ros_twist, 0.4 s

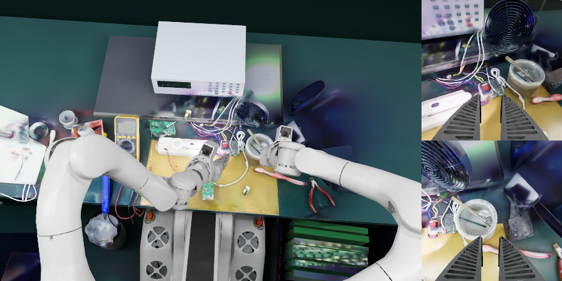R 535 -224 111, 36 -1 -93, -14 -99 -5, 30. L 539 -50 108, 61 -33 -72, -40 -91 8, 38. Camera 58 -17 1316, 40 0 -92, 5 -100 2

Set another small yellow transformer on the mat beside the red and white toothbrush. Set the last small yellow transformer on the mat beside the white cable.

right_twist: {linear: {x: 0.056, y: 0.098, z: 0.033}, angular: {x: 0.01, y: -0.20, z: -0.04}}
right_gripper: {position: 0.031}
left_twist: {linear: {x: 0.075, y: 0.068, z: 0.013}, angular: {x: -0.04, y: 0.01, z: 0.03}}
left_gripper: {position: 0.038}
